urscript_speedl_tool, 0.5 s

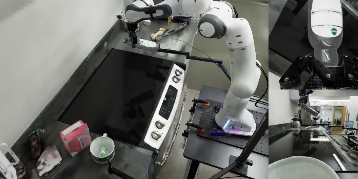R -13 814 1242, 4 100 3, 26 2 -97, 56. Camera 1084, 0 70 71, 100 0 0

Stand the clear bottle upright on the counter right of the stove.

speedl(in_tool([0.139, -0.144, -0.195, 0.02, -0.59, 0.32]), a=5)
rq_move(208)
